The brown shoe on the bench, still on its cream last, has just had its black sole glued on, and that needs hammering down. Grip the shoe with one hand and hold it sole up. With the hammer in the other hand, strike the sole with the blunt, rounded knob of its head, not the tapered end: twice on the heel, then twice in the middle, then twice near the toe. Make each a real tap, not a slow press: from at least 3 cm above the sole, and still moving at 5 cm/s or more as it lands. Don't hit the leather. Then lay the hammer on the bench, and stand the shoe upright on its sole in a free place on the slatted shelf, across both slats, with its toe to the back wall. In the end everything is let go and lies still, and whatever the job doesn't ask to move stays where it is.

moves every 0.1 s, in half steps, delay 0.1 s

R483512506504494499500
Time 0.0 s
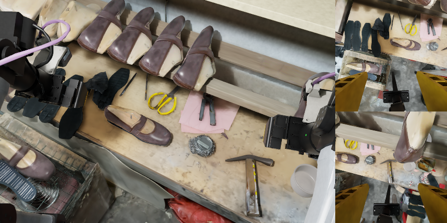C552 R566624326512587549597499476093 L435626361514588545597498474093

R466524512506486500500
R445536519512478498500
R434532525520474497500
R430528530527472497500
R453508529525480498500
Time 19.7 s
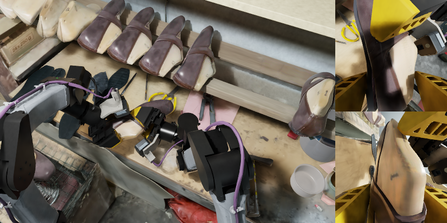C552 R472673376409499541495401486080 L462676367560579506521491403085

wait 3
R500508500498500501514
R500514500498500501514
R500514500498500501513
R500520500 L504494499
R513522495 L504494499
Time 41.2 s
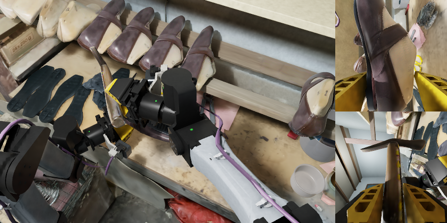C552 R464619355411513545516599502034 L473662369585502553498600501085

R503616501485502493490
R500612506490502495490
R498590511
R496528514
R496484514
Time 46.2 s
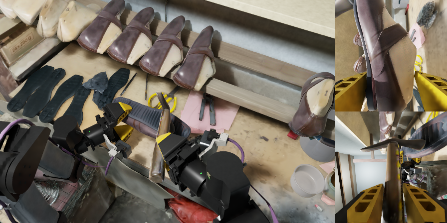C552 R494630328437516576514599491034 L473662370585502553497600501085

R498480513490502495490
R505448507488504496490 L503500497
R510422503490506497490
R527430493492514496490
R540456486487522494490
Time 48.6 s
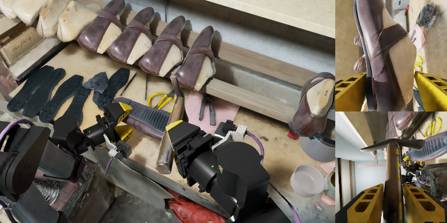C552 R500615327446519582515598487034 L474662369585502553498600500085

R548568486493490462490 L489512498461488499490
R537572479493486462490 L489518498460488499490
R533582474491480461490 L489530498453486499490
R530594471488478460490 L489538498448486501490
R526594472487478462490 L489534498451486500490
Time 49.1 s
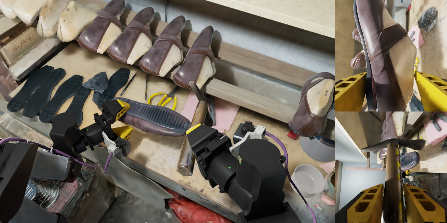C552 R512622328454530583533593485034 L472661369582508557500599485085

R531602472486480460490 L487528500453486499490
R530606471486478458490 L489524499453486499490
R528598471485478463490 L492518501458488500490
R530600471485478463490 L491512499458488500490
R530600471485476463490 L492512496457490498490
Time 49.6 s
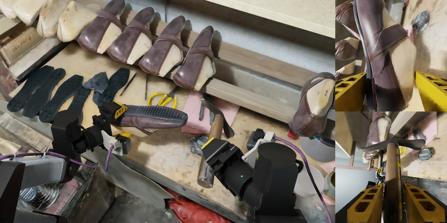C552 R523634326462544581554582482034 L470665369576523560503592460085

R524596473484478467490 L494510494459492497490
R526602472482478466490 L493510492459492497490
R526604472482476466490 L492510490457492498490
R524598473483480470490 L495504491463492496490
R527600474481480470490 L494502489463492496490
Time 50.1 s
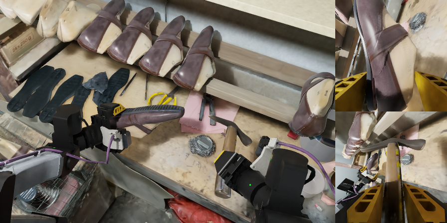C552 R533646325472556578573565480034 L468668369571537559508579440085

R529600473483480468490 L496502489461492497490
R529596475484482472490 L496498489465494495490
R531600479483484470490 L498496488465494495490
R535600486484484467490 L497496484462494494490
R535594492487486469490 L497496484464496493490
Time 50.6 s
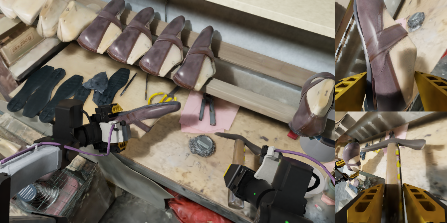C552 R542660323480566573586547481034 L466671368566550556515564425085

R540592501489488468490 L497496484464496493490
R542590507493488467490 L497498484462496494490
R544592512495490466490 L499502484460496495490
R547594513495490466490 L497506484458494493490
R546592516495490466490 L496512482457494492490
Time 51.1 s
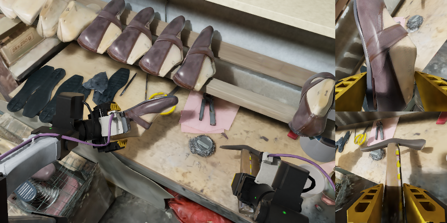C552 R551675325492574567595527482034 L465670368564558550521549416085

R547588520496492465490 L495516479455494492490
R545586520498492465490 L493518479450492490490
R543586519499492466490 L492514484447490487490
R529576516500494475490 L495514485444488484490
R519564512502496482490 L495512480442488480490
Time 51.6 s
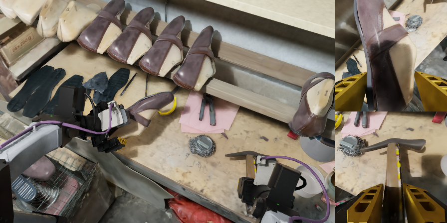C552 R560692329504577563599507485034 L464673368561567542531528409085

R506544506504496488490 L500512477443486475490
R501534502504496492490 L504510473443486471490
R494526494 L510506473444486466490
R489524487 L513502476445486462490
R485526480495496504522 L516498480448484459490
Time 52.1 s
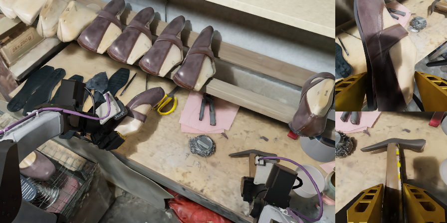C552 R564696333510574566599499485034 L462676369560573533547501412085

R481528477493498505522 L517496481449484456490
R481530475492498507519 L519496483450482454490
R475542464484498510500 L521494488452482453490
R473536459481498511500 L523492492455480450490
R476520462482498510500 L523488498461478448490
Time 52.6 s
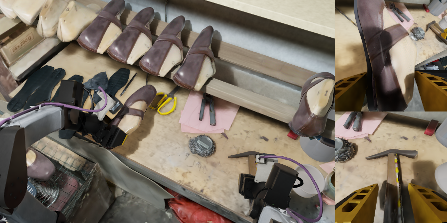C552 R564695335512571569599498485055 L462680370566570526561470426085

R480486467486498509500 L522486501463478447490
R483458470490498508500 L520490497463478447490
R484442472490498508500 L522500490461480448490
R487436475488498508500 L520506485458480447490
R484456472486498509500 L520508485459480449490
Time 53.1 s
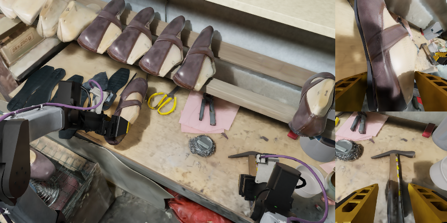C552 R563687333512571570599497486055 L463679375574560531566445448085

R481476469482498510500 L517504488461480448490
R481498469483498512500 L514500493463480449490
R485506474484498510500 L515500495466482450490
R487504481488498508500 L513506495469484454490
R488500485492498507500 L513512494472486457490
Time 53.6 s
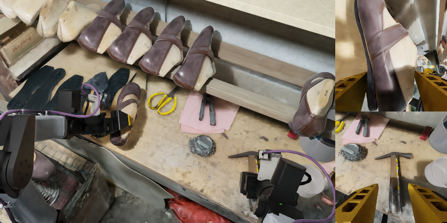C552 R562682330511574567599498486055 L465682377579550535559423477085

R492496488494498506500 L509516490479492465490
R492494490496498506500 L509514489486500471490
R493496492496498506500 L508510487494504477490
R494502494496498506500 L507508485497508480490
R495504493 L506508481500510483490
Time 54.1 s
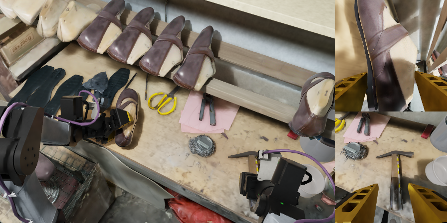C552 R561682329509575566599500487055 L466686379581544540550413495085

R497504497 L505512479499510485490
L505514477500510487490
L506516475500510487490
L506512475501512489490
L505508473501514491490
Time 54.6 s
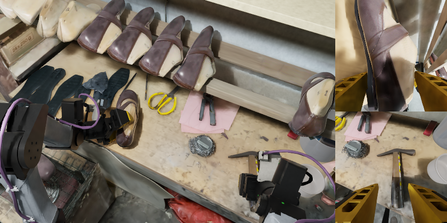C552 R561682329507576564599501487055 L466688380581541541546411498085

L505506473501514491490
L505506473502514493490
L505506473502514493490
L505508471502516493490
L504506473502514493490
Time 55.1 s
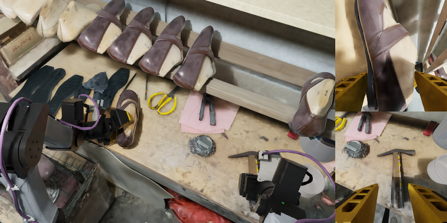C552 R561682329507576564599501487055 L466688380582540541545411498085

L505506477501512496490
L506504481499510496490
L506502485499508496490
L503502490
L501502496
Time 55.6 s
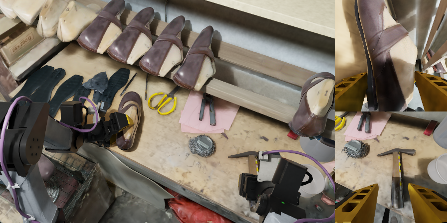C552 R561682329507576564599501487055 L467688377585537537542409494085

hold
L498504501
hold
L498504501
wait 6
R487498505 L498500501496498501514
R471498508504500499500 L498496501496498501509
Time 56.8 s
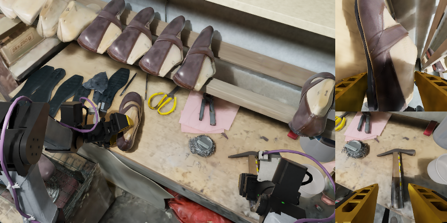C552 R561682329507576564599501487055 L467688377586537536542409493085

R446498514 L498496501496498501508
R431498515506504498500 L496502501496494506500
R453502506504508499500 L497502503496494506500
R458508500504514499507 L489502499496494506500
R454512501501516497507 L484502497496494506500
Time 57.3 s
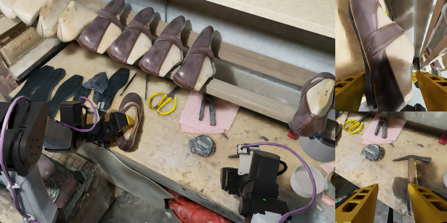C552 R548680334502573568600502495056 L467687376587535535540409492092

R460514499501512497500 L484502497496494506500
R460512501503514497500 L471502491494494506500
R461512505503516497500 L461502486494494506500
R465516502501514496500 L466504486493494505500
R461516503501514497505 L466504482493494505500
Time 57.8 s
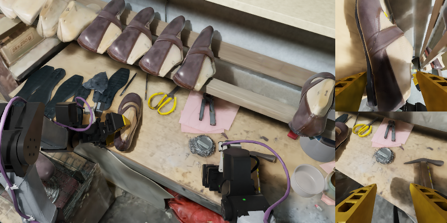C552 R534679336500572570600502498061 L463687376587535536540409491092

R459510510505516496505 L466502476491496505500
R467506509505514496500 L473504476491496503500
R463498515507514495500 L465496472491496503500
R458488525511516496500 L462490469490496501500
R464486523511514496500 L467490471490494501500
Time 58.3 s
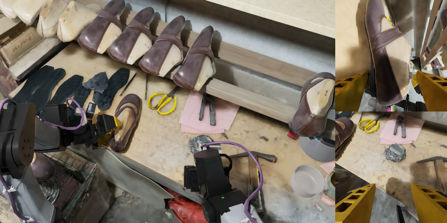C552 R523682337500572569600501498066 L457687375586535538541410490093

R459488523512514498506 L460476471490492501500
R457488523512514498506 L455472467486490503500
R467490520509514497500 L462478469484490501500
R463490521509512497500 L456470471484488501500
R465490521511514496500 L454468469483488500500
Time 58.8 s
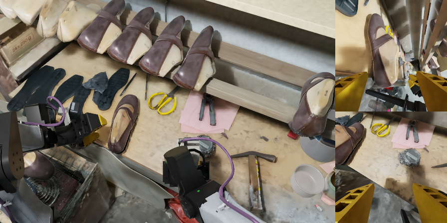C552 R510681341499570572600502500071 L447680372583534544542410490093

R462492519509512497500 L451466468483486500500
R462492517509512497506 L447460468483484500500
R464492519511512496506 L448460465480482498500
R460494520511512496500 L445460464480480498500
R460496518511510494500 L443458463480480496500
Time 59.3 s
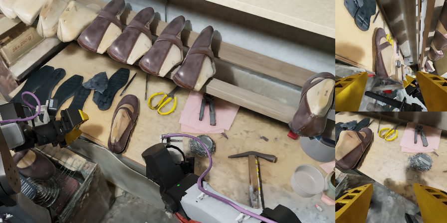C552 R498681345498568574600502500077 L434671371577534553544410494093

R460494518509510495500 L444458460482480496500
R462492517511510494500 L442456461481480494500
R479494514509512495500 L469470464481486494500
R481498511509512495505 L471470466480488492500
R477498512507512495505 L466466463480486492500
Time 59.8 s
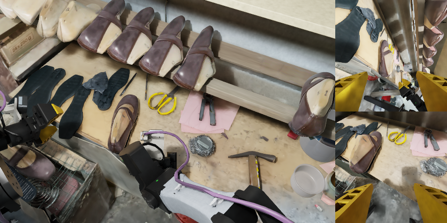C552 R487680348497565576600502501078 L419662368569535564545411500093

R463498515508510493500 L449456463482480491500
R476500510506508494500 L467468467482486491500
R470502510506508492500 L483474468482488489500
R464504512507510491500 L487478469481490488500
R466504512507508491500 L488480472481490488500
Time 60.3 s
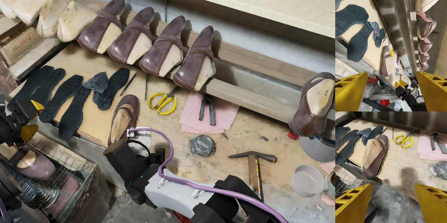C552 R477679351496562578600504502081 L408655366561535571546411504093

R473506507505508490506 L500486477483494489500
R484506508505510490506 L516498480483498487500
R482506508505510490500 L521504480481500488500
R488510502502510489500 L519504483483500489500
R497514499502510487500 L518504483483500489500
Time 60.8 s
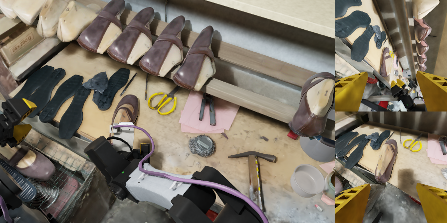C552 R466677355494559580600505504087 L405653365559535573545411506093

R509516497500510487500 L516504484483500489500
R513518495499510485500 L514502485484500491500
R513518495499510485500 L511502488487500494500
R507518495499508485500 L507504491490500497500
R506518494499508485500 L506506494493500498500
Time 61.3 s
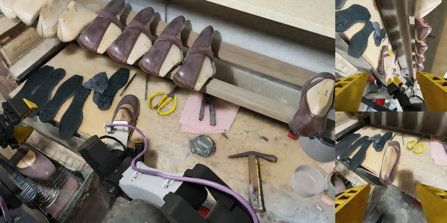C552 R463677356494558581600506503087 L407652363561535571541409510093

R506518494499508485500 L503504497
R513518494499510485500 L501504497
R519518493499510485500
R525518492499510485500
R525520492497510484500
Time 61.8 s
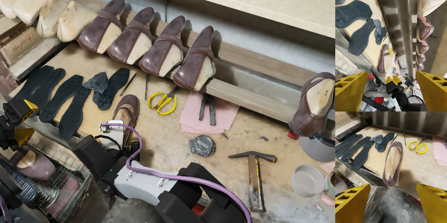C552 R460677357494557582600506504087 L407653363561537570540409513093

R525520492497510484500
R524520490497508486500
R522518490498508488500
R516512492499504490500
R513512495499504492500
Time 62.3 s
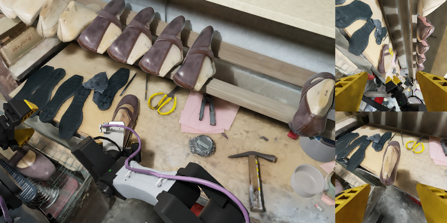C552 R462678356498558582600502501087 L407653363561537570540409513093

R508510497
R505508496
R501504497
hold
hold
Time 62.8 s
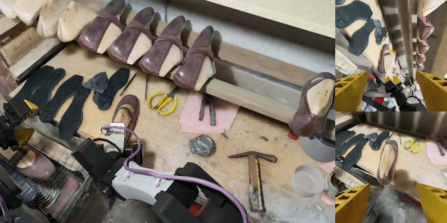C552 R463679356501558581600499499087 L407653363561537570540409513093

R494508506498502501500
R488516515498506501500
R476528534500514500500
R465530552501520504500
R465528563504520505500
R476526565504520505500
R492514545503514503500
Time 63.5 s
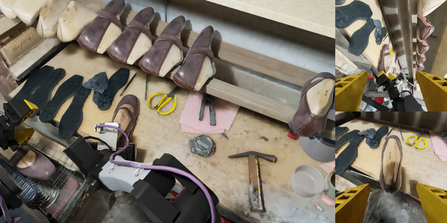C552 R457688362508559580600498492087 L407653363561537570540409513093

R503510546503510503500
R513508549503508501500
R510510554503506503500
R507506544
R500502538
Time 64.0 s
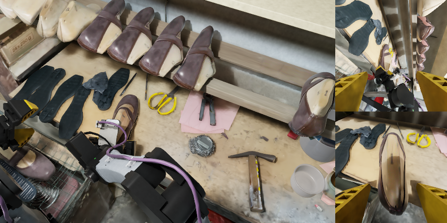C552 R458693368513560579599497486087 L407653363561537570541409513093

R492496537504498505500
R488494540506498506500
R491494541506498506500
R490494539505498507500
R489492536505498509500
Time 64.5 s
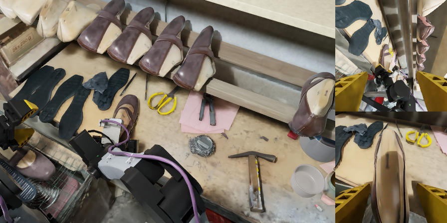C552 R459696371515560579599496485087 L407653363561537570541409513093

R489490536505496509500
R489494536505496509500
R488494532505496507500
R486492528505496507500
R483488525503496509500
